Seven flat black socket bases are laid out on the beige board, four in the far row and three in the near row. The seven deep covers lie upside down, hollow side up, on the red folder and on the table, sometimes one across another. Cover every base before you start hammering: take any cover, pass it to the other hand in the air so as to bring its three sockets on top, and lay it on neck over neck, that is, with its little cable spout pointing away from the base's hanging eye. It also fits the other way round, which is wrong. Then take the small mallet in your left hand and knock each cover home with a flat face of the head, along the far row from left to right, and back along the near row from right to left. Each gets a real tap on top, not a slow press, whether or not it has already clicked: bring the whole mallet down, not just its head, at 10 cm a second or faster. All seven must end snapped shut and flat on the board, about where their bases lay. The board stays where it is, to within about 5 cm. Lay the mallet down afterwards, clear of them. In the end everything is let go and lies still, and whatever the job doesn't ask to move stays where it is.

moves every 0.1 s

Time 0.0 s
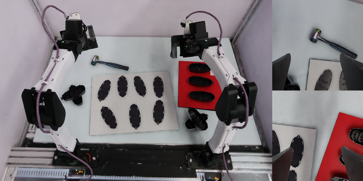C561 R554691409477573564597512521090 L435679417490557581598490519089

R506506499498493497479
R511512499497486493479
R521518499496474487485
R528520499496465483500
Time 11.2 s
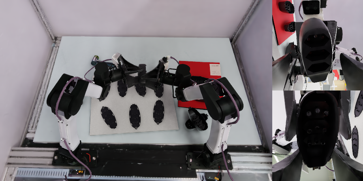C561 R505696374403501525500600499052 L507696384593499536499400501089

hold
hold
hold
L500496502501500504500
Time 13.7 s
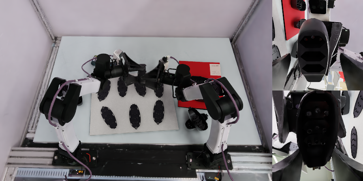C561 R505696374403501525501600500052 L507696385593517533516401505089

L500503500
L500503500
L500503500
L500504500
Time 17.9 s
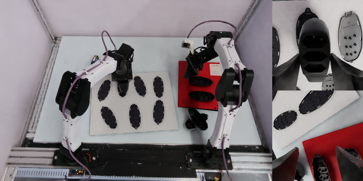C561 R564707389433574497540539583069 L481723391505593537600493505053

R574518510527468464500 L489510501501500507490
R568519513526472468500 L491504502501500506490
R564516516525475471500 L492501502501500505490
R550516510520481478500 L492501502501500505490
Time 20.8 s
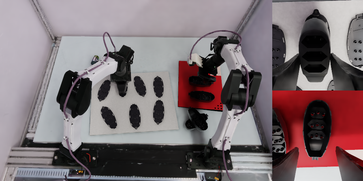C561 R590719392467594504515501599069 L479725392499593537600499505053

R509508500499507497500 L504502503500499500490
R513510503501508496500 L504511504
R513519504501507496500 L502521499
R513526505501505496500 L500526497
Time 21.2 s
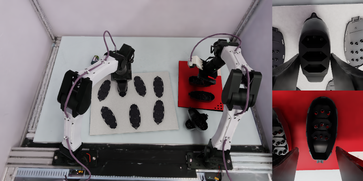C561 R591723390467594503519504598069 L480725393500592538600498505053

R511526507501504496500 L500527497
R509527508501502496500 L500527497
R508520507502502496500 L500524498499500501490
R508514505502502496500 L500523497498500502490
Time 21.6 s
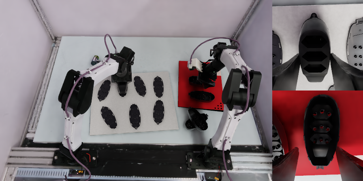C561 R592727390467594504520503598069 L480729393499593538600499505053

R508511505501502496500 L499520496
R508506507502502496500 L499517496
R508505507502502496500 L499514497
R507505506501502496500 L499514496
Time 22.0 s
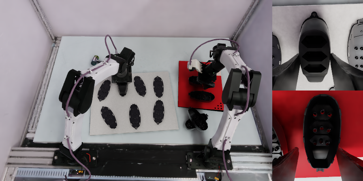C561 R592728390468595504520502598069 L480730393499593537600499505053

R507505505501502496500 L499514496
R507505505501502496500 L498514496
R506504505501502497500 L498512497
R504504503 L498510497
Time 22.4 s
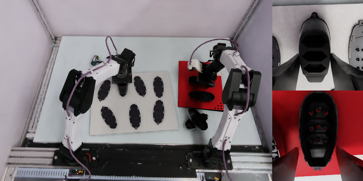C561 R593728391470595506521500598069 L480731393499593538600500505053

R503504501 L498508497
R501504500 L498508497
R500504499 L498508497
R499503498 L498508497
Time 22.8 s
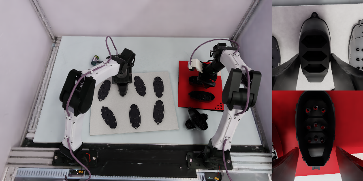C561 R594729391471596507522500598069 L480731393499593538600500505053

R499503498 L498508497
L498508497
L498508497
L498508497
L499508497
L498508497
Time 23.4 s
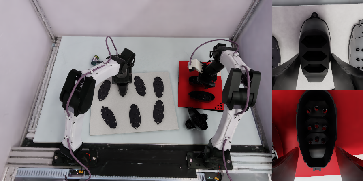C561 R594730391471596506522500598069 L480731393499593538600500505053

R499499500500499500460 L498487496498500500535
R499500500500499500460 L497466495499500500535
R499499500500499500460 L498468497500500500533
R499500500500499500460 L501469502502500498500
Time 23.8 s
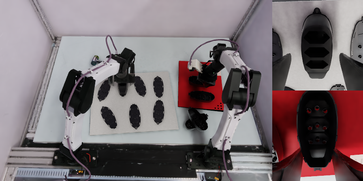C561 R594730391471596506522500598052 L479730392497594535600501505087

R499481497499500500460 L501466501502500498500
R498462494499500500460 L500461497500500498500
R491446490496502504490 L501448499500499494500
R485434489495503507490 L503438501500498488500
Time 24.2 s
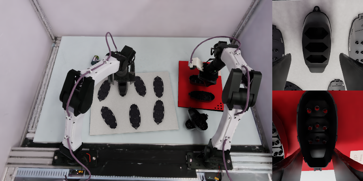C561 R593723390470595503522503597052 L480726391498594533600501504087

R471441488490508512490 L512442502502499479500
R458454485485512518490 L521447503505500471500
R447466483480519525490 L526447502507501461500
R437476482476523530490 L531444502508502454500
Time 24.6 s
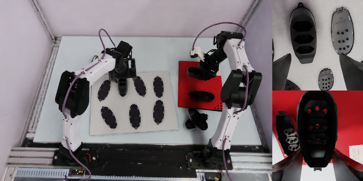C561 R586711390458591500532515594052 L485720390518593532598480504087

R431479480473528535490 L535439501509502446500
R428476480472531537490 L538433503510503441500
R425466488476532540490 L538429502511503438500
R424459495480531541490 L538424503512504437500
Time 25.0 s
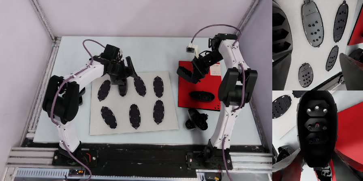C561 R568710384432573493546550573052 L493715388557575533578438507087

R425455501483531541490 L536427502512504438500
R426448504485531541490 L534429501512505438500
R432446503487528539490 L532429496512506442500
R438448504488525537490 L530428491513507446500
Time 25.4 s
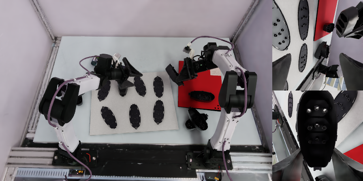C561 R549706380413548505545578543052 L503709386585538536538408508087

R447451506491520533490 L523436493512506454500
R454452507494517530490 L517449492509505461500
R458452507496517528490 L509460494507504472500
R460451505497518528490 L504464497507503481500
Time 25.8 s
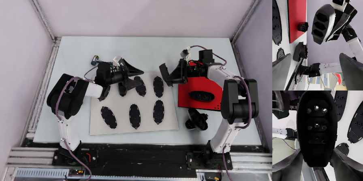C561 R537704379407532517535591522051 L507704385592510537508401509087

R458452502495518529490 L500464499508503487500
R456452498493520532490 L499468499508502492500
R454457496491521532490 L499477499507502495500
R453461493489522532490 L499482499505502497500
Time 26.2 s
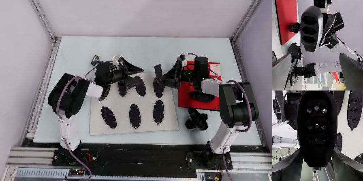C561 R528703377406520527522597505051 L508700385593503537501400505087

R458462492493519528490 L498483499505502497500
R465465493496515523490 L498484499505502497500
R478467498501510517490 L499485499505502498500
R492468506506507511490 L499487499504501498500
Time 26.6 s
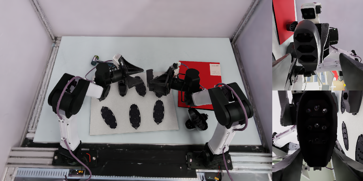C561 R516701371406509534506599491051 L508698385594501535500400504087

R500471509509506507490 L500489500503501499500
R501477506508504505490 L500490501
R500479504508503504490 L500491501
R500480504509502504490 L500491502
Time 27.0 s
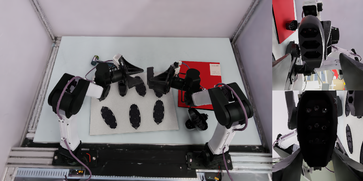C561 R516699372407507536503600491051 L508698384594501534499400503087

R496477506510502504490 L500491502
R493474509512503504490 L500492502
R485476509512503504490 L500495502
R479477510512503504490
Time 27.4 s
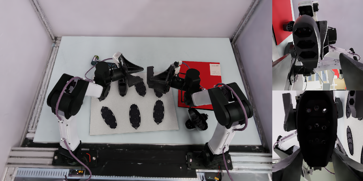C561 R515698373408506538503600492051 L508695384594499534498400501087

R472480508511502504490 L499503501
R471483507510502503490 L499503501
R477484506509502503490 L499503501
R482486503507502503490 L500503500
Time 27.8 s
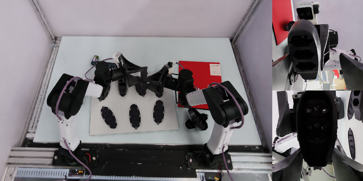C561 R508699372407505537503600493051 L508696385594499534499400501088

R488487504507502503490 L500502500
R492486504507501503490
R494486505507501503490
R494486505507501503490
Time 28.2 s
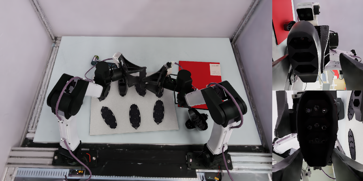C561 R507699372407505538503600494051 L508696385594500534499400502088

R494485505506501503490
R495485505506501503490
R495486504506501503490
R497487504506501502490
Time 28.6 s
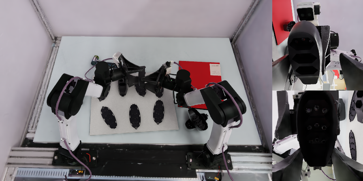C561 R506698373407504538502600496051 L508695385594499534499400501088

R499489503505501502490
R500492502503501501490
R501495501 L500502500
R501497500 L500502500
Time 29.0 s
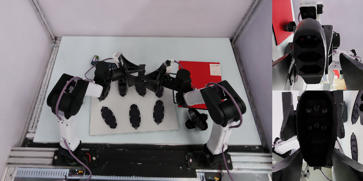C561 R506697374408502539501600498051 L508695385594499534499400501088

R501497499 L500502500
R501497499 L500502500
R501497499 L500502500
R501497500 L500502500
R500497499
R501497499
R500497499
R501497500
R500499500 L500502500
hold
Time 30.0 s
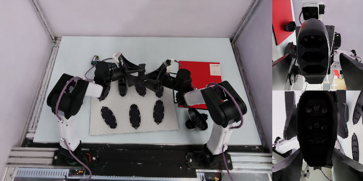C561 R506695374408501539501600499051 L508695385594499534499400501088

hold
hold
hold
hold
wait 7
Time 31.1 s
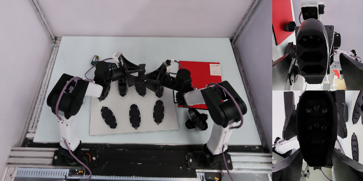C561 R506696374408502539501600499051 L508695385594499534499400501088

L500502500499500500460
L500501500499500500460
L500501500500500500460
R500502499 L500500500500500500460
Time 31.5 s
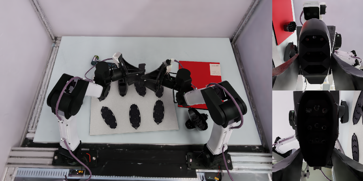C561 R506695374408501539501600499051 L508696385594499535499400501054

R501502499 L500500500500500500460
R501502499 L500500500500500500460
R501502499
R500502499
R500502499
R500502499
R501502499
R500502499
R500502499
R500502499
R501502500
R501502500
R500502499
R500502499
R500502499
R500502499
R500502499500499500518
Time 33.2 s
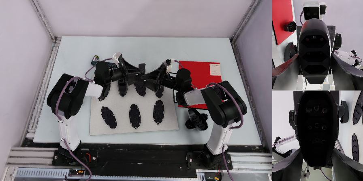C561 R506695374408501539501600499051 L508696385594499535499400501054

R500502499500499500518
R501502500500500500517
hold
hold
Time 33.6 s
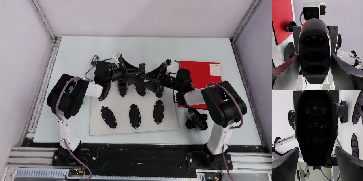C561 R506696374408501539501600499068 L508696385594499535499400501054

hold
hold
R510501495501498499500 L491495500502500500490
R521502490502496498500 L483490501503500500490
R534510486503491493500 L475503497499498506490
